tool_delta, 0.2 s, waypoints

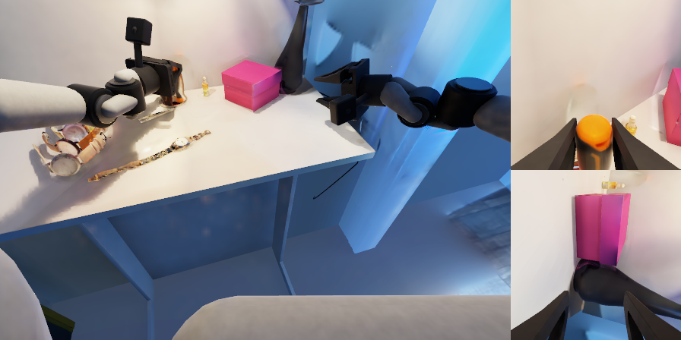R 143 268 506, -74 30 60, -24 -95 18, 44. L -194 257 590, 33 15 93, 94 0 -33, 28. Base. Camera 348, 0 72 70, 100 0 0

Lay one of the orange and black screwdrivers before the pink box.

R504501480499504500502 L500500500500500500490 B500500500
